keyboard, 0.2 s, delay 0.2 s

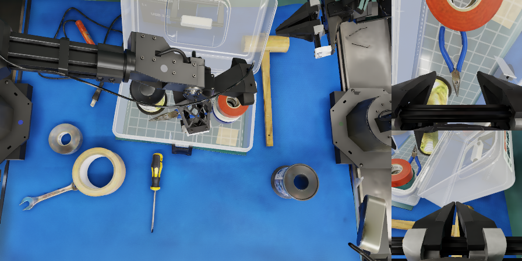R 218 535 332, -91 42 -7, -12 -9 99, 0. L 16 593 169, 1 100 5, 21 4 -98, 59. Camera 669, 5 98 19, 100 -5 0

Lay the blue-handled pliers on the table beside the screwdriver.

L> a1 f6
